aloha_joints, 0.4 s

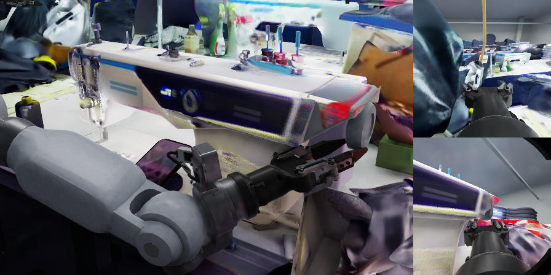R joints 129 -48 -78 29 8 33 -48, 340 -937 134, 80 -55 25, -59 -79 13, 49. L joints 38 -47 -4 -112 -59 33 -33, 655 205 226, 95 -14 -28, -15 -99 0, 90. Camera -294 -1108 419, 76 51 -40, 56 -83 0
[0.668, -0.820, -0.076, -1.950, -1.026, 0.575, -0.569, 1.00, 2.245, -0.841, -1.357, 0.507, 0.138, 0.576, -0.841, 0.54]

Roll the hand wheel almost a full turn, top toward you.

[0.668, -0.820, -0.076, -1.950, -1.026, 0.575, -0.569, 1.00, 2.288, -0.814, -1.394, 0.460, 0.112, 0.609, -0.846, 0.50]
